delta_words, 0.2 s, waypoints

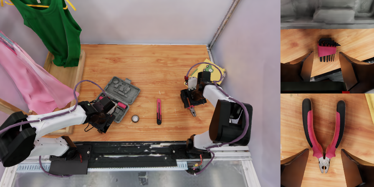R 310 822 363, -6 96 27, 97 -2 26, 68. L -195 829 228, 8 99 15, 87 1 -49, 54. Camera 844, 1 88 47, 100 -2 0

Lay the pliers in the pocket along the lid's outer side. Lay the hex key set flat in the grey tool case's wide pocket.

R down 8 away 2 tipnear 1 cw 1 close 38 L right 3 down 9 away 5 tipaway 1 tipright 1 close 33
